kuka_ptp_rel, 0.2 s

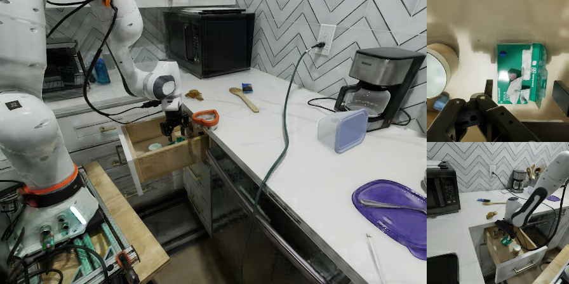R joints 6 19 9 -139 -7 158 106, 470 131 -135, -1 -1 -100, 100 8 -1, 69. Camera 37 -609 404, 55 62 -56, 74 -67 -1

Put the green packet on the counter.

PTP_REL {A1 0.16, A2 0.05, A3 -0.19, A4 0.10, A5 0.18, A6 -0.01, A7 -0.21}
GRIP(70.0)
